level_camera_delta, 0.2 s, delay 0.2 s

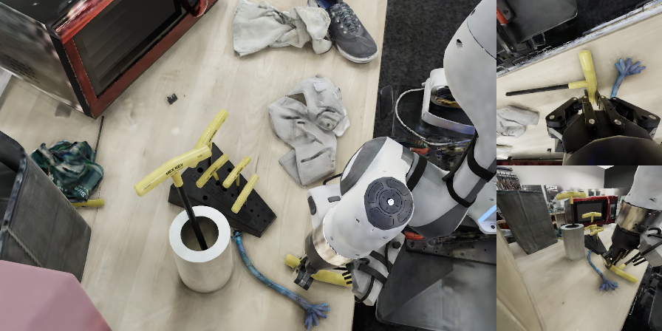R 96 1012 379, -24 96 11, -49 -3 -87, 20. Camera 1026, 0 86 51, 100 1 0

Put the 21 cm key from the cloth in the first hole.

R502500499500500499480
